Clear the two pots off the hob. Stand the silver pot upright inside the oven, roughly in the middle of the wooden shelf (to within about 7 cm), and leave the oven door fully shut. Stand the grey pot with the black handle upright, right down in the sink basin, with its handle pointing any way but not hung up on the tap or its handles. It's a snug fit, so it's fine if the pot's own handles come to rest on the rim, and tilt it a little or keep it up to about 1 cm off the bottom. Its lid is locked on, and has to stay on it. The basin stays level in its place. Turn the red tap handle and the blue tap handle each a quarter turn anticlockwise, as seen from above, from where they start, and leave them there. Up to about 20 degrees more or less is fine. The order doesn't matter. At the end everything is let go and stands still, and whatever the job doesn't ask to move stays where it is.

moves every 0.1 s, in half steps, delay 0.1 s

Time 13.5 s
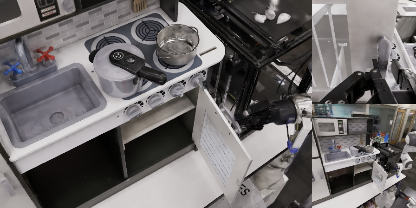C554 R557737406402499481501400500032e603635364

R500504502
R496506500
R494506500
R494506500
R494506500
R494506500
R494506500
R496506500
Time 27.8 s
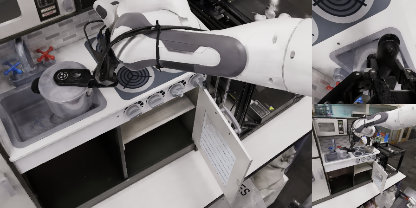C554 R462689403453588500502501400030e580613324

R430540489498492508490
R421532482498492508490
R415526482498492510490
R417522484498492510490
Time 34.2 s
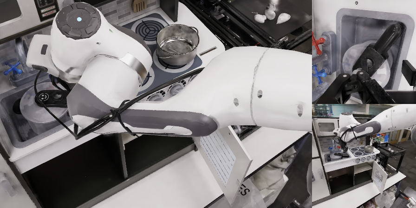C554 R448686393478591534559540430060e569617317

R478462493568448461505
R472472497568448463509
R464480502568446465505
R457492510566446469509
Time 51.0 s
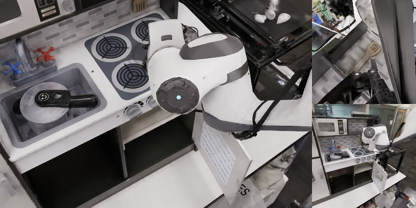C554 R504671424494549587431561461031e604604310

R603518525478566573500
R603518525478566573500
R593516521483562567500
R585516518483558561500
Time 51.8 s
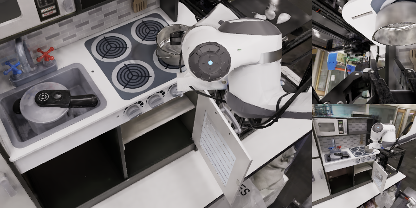C554 R526674431503558581400505501031e613603309

R516508497492512510500e498500494
R512506499492510506500
R508506498494508506500
R506506498494508506500
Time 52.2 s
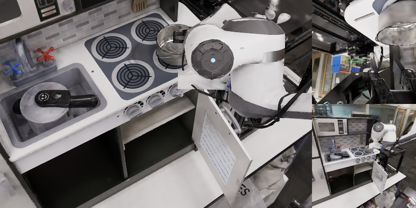C554 R527674431504559580400502504031e613603308

R506504500494506504500
R504502500
hold
hold
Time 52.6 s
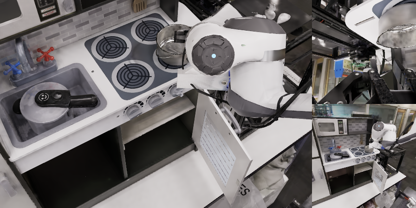C554 R528675431505562578400499507031e613603308

R500496502
R500496504
R500496504
R500496504
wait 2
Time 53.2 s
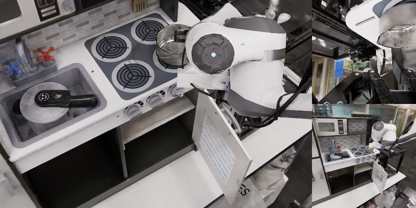C554 R528675431505562578400499507031e613603308

hold
hold
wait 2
R499522522516500499500
R498542544530500497500
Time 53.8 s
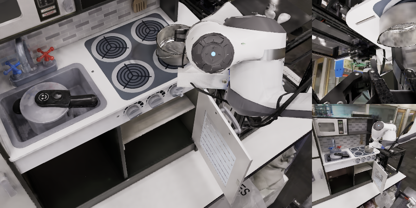C554 R528675431506562578400500507031e612603309

R497560562542500498500
R493578568544498498500
R489584562536496500500
R487580553528496501500
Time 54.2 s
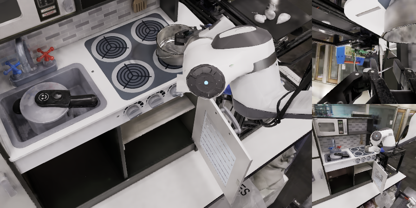C554 R530680439509545589400501509031e606604311

R488568543516494503500
R488554539510494502500
R487534529506494504500
R487522523506494504500
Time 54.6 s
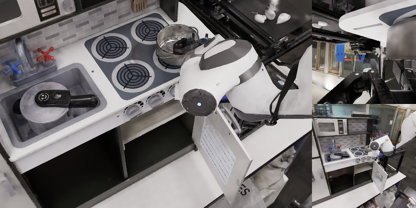C554 R530691444510539592401502510031e596606315

R489516517504492504500
R489510513504492504491
R491508512504492504491
R492506510504492504492
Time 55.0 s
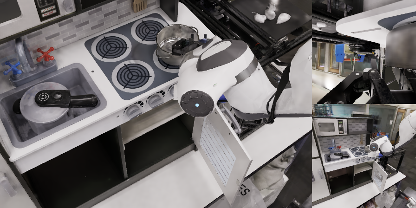C554 R529693446510538592401502510027e594607316

R492508510504494504500
R492508510502494506500
R492508508502494506500
R494506508502494504500
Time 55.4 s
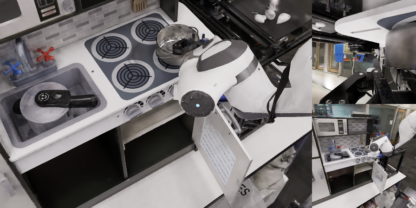C554 R529693446509538592400502509022e593607317

R496504508
R498502504
hold
R498498500500500500495
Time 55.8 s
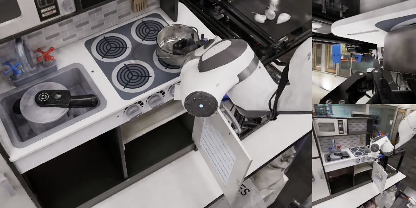C554 R528694447506537593400500507022e593607317

R500498498500500500495
R500498498500500500495
hold
hold
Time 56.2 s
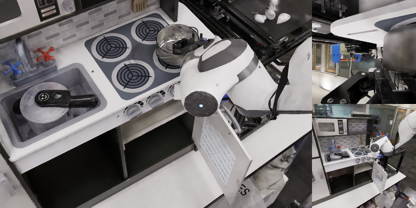C554 R528694447506537593400500507017e593607317

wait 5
R500500498500500500482
R500500498500500500482
R500500498500500500484
R502502498500500500494
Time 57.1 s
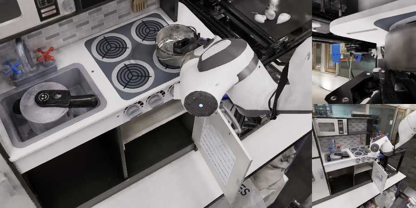C554 R528693447506537593400500507006e593607317

R502502498500500500494
R502502498500500500494
R502502498
R502502498
R502502498
R502502498
R502490496
R504478494
R504464492
R506452490
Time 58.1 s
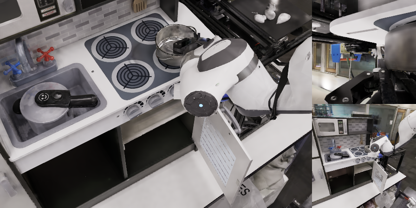C554 R528693447506537593400500507006e593607317

R506456490
R508464490
R510472490
R510480490
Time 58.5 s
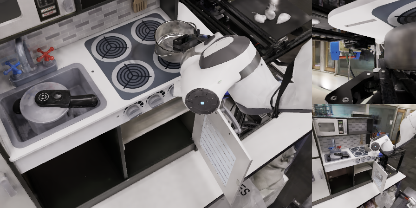C554 R527690447505536593400499506006e595606316

R510482492
R508484492
R508488492
R506494494
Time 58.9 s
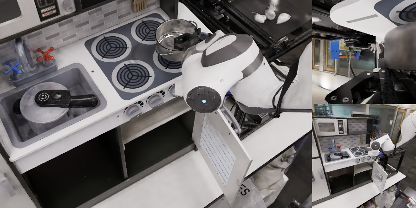C554 R528688446505536593400500506006e596606316

R502500496
hold
R498504502
R498502504
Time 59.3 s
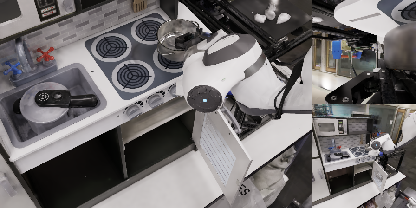C554 R529687446506537593400500507006e598605315

R498502504
R498502504
R505500474
R515498447
R522496421
R527492401
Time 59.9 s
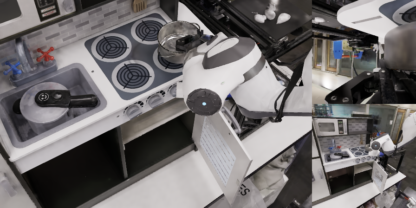C554 R530688443507537593400501507006e599605314

R533486393
R535486394
R537486394
R537486394
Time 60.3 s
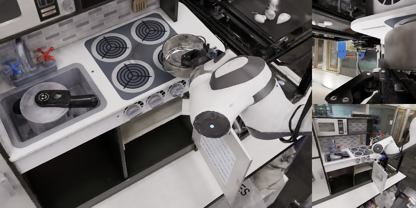C554 R533688429507537593400501508006e609603309

R535486398
R533486397
R533488397
R531488403
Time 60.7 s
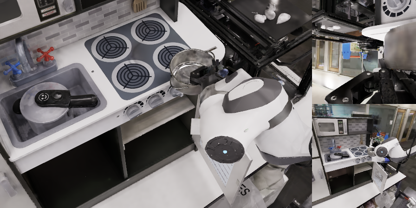C554 R538688415508537592400501508006e621603304

R525504407
R520520411502500502494
R513520435
R502538450
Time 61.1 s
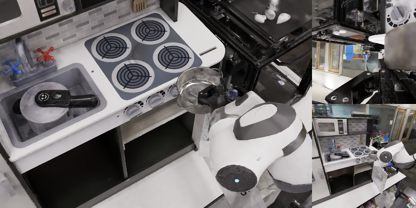C554 R541690402508538592400502508006e629604300

R492554462504500506494
R487556471504500506494
R479570479504502506494
R471580487506502504494
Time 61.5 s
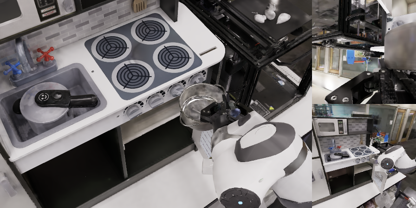C554 R543698395508539592400502507006e629604300

R464592492506502504494
R464574498506500504494
R460576502508498504494
R456574506508498504494
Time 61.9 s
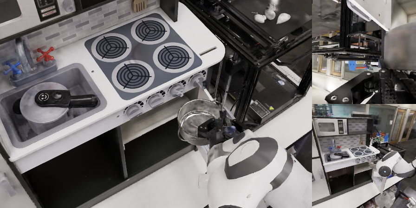C554 R542710392510540591400502509006e618603302

R450582508508496504494
R451566510508496504494
R449574510508494504494
R448580507508494504494
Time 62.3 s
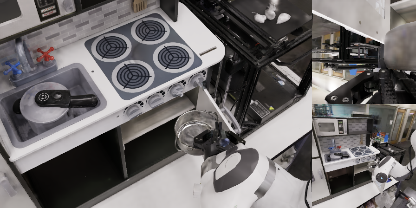C554 R540721390511540591401503511006e605603305

R448592505508494506494
R452578506506494506494
R450584508506494506494
R447590509506494506494
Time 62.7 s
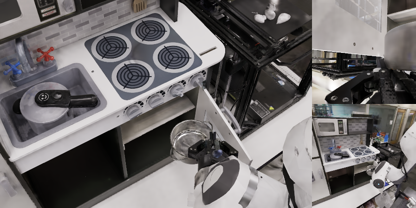C554 R538731389511539592401503511006e591606307

R447592509504492506494
R443598523504492506494
R440602537502492506494
R446582535502492506494
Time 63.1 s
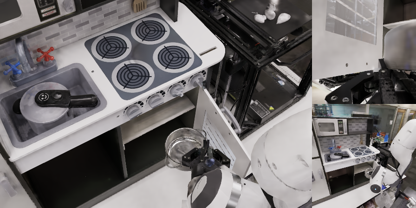C554 R534742389511537592401503511006e578611309

R445572555502492506494e422556546
R446562573500490506494e437552555
R452552574500492506494
R454544584498492508494
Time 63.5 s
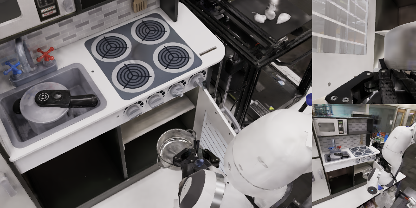C554 R528749395509536593400503508006e568617313

R452540588498490508494
R450538584498490508494
R452536590498490506494
R451538596496490504494e475544563
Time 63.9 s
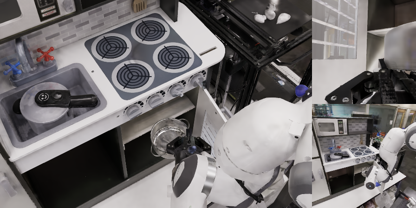C554 R523751406507535593400502507006e564621319

R456538590496490504494e479542563
R455538594496490502494
R453538594496488502494
R448538592496488502494
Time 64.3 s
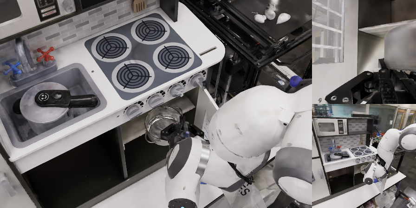C554 R519752419505535593400501505005e562625325

R446538591496488502494
R448536588496488500494e487552567
R450536584496490500495e491550568
R463534562496492500495
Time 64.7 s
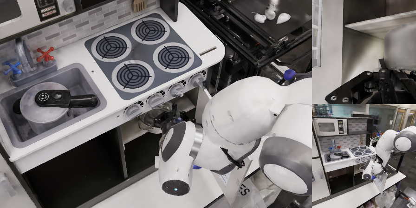C554 R513753431503535593400501503005e561630331

R465534556496492502495
R464532548496490502495
R464532542496490502495
R466532540496490502495e502534544
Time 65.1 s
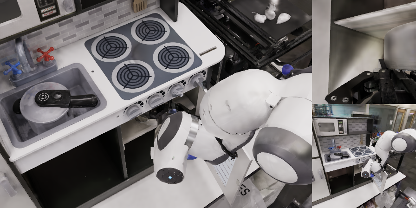C554 R510754438503536593400501502005e560633336

R472532537496490502495e506532544
R476532535496492502495
R480530533496492502495
R479528529498492502495
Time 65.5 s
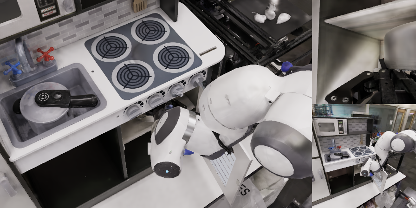C554 R508755442502536593400501501005e561635339

R479534521494492502495
R479540517492492502495e508526538
R483540513492492502495e510524539
R487536513492492502495
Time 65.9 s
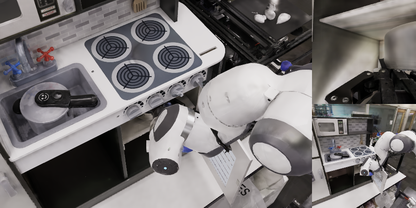C554 R506755444501537593400501501005e561636341

R489530513494494502495
R489526512496492502521
R486526509496492502521
R486526507496492502520
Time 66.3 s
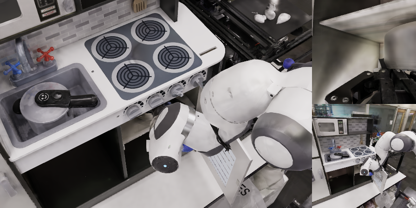C554 R507756444501538592400501501011e562637343

R490526508496494502509
R496524506
R498516504
R498508500
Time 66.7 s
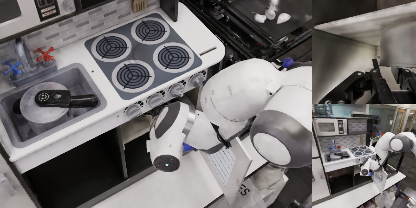C554 R505759446499540592400501498026e562638345

R496500498
R498496496
R500494496
R502494498
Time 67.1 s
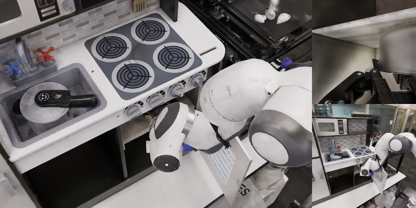C554 R505760446498540592400501498026e562639345

R502494498
R502494498
R502494498
R502494498
R502494498
R502494498
R502494498
R502494498
R502496498
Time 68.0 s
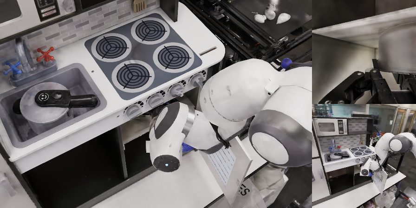C554 R505760446498540592400500498026e562639345

R504498496
R504498496
R505492482
R506484468
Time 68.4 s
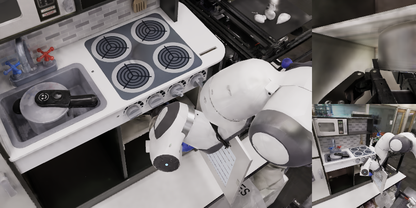C554 R504760446498540592400500498026e562639345

R506476452
R507470444
R511464428
R514462417
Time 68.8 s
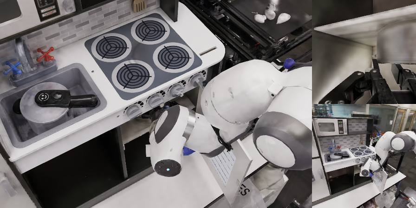C554 R504757440496540592400500496026e563636342

R525466405496506500500e532444463
R531470397492506500500e540442464
R537476408490506500500
R542476412490506498500
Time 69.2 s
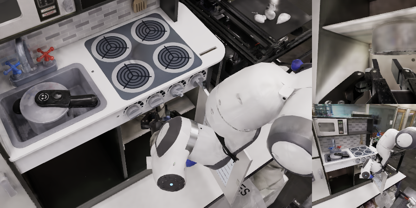C554 R504753427494541591400500493026e565629336

R546476414488508497500
R547478408488508497500
R538482428490506498500
R539474430488506497500
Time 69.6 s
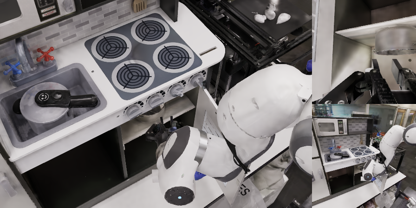C554 R508751414494545589400500493026e570622331

R543466430484504497500
R546462426480504497500
R562440427472502497490
R579418430466502494490
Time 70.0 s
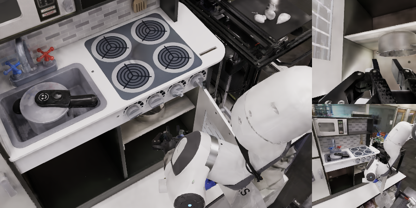C554 R512748404493552585400498493026e577616325

R597394443460502494482
R610374453456500494492
R620374462456500496484
R624380466458498496492
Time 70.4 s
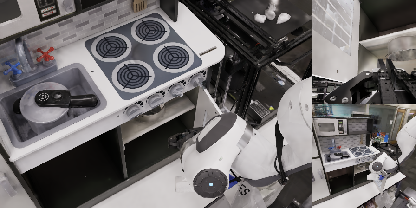C554 R524736396496569572400500494008e594606313

R620414472468496498492
R613444477476496499500
R605470481480496499500
R601484487480496499500
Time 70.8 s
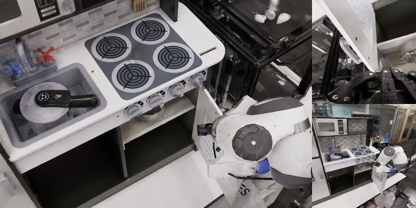C554 R542724392496580560400500493000e614603297

R596490495482496499500
R596490499484496501500
R570488501490498502500
R568500499490498502500
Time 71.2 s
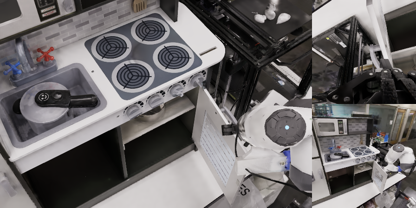C554 R557725391496585552400501491000e624604291

R564512501490496502500
R560516503490496500500
R540526508492498500500
R521528511
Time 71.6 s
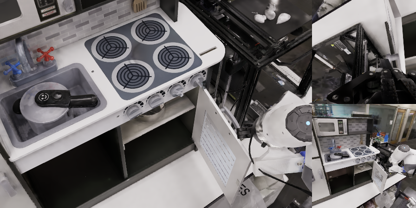C554 R565728389495588548401500490000e628605289

R507530512
R503534518
R501536522
R499532524
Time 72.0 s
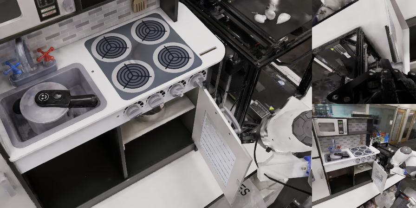C554 R567732387494588547401499489000e627604290

R499528528
R496522532
R494518536
R494518536500502498500
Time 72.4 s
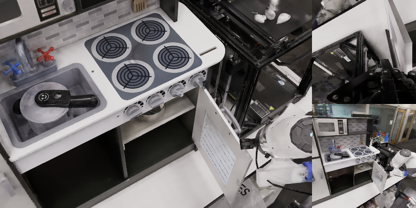C554 R567737385494589546401499489000e622603294

R494512536
R496508536
R496502536
R496500536
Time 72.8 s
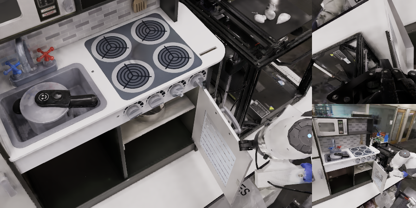C554 R567739385494589545401499490000e620603296

R496498536
R496498534
R497500530
R497504520
